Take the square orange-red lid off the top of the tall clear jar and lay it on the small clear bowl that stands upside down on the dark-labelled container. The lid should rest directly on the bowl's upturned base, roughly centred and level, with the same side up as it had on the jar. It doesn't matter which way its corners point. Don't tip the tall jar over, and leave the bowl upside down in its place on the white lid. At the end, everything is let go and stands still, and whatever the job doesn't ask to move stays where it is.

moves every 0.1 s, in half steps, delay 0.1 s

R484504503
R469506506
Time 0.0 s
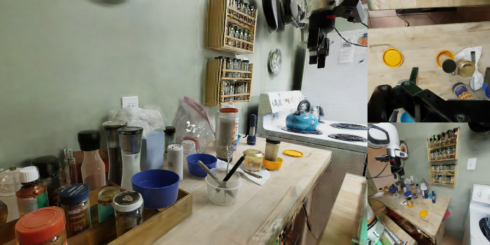C511 R610489424497600491427491432087e675427330

R428516516502500500500
R391524526504502499500
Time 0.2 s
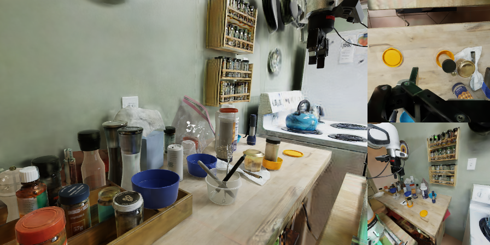C511 R608490425497600491427491432087e675426331

R354534533505502497500
R331542540505502495500
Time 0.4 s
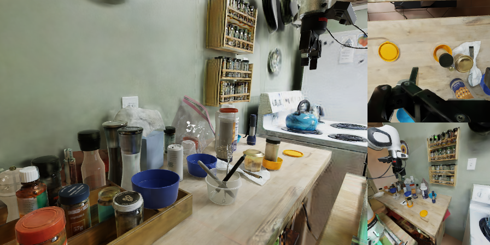C511 R599492426496600493427493432087e672424335

R317546545505504495500
R310550550503504495500
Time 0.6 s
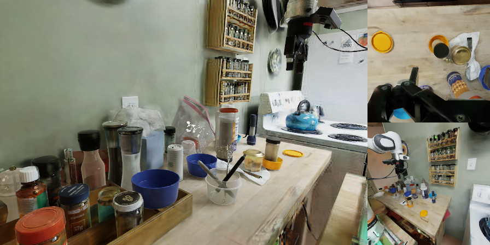C511 R587496428497600496428495431087e666419341

R311554552503504495500
R311558554504504497500
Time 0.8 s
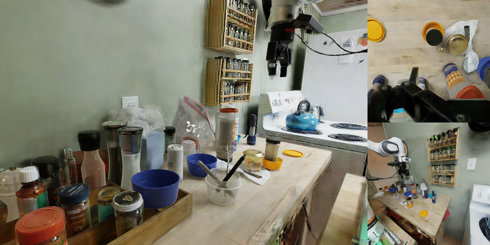C511 R574500431498600498427497431087e659415348

R324560549
R338560545502504498500
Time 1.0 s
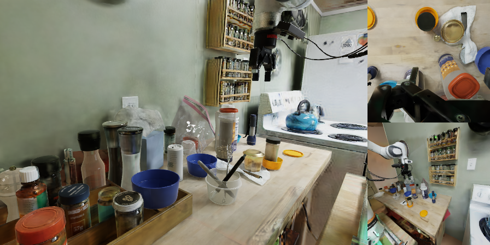C511 R565503434499600499427499431087e652413354

R374546535
R402534530
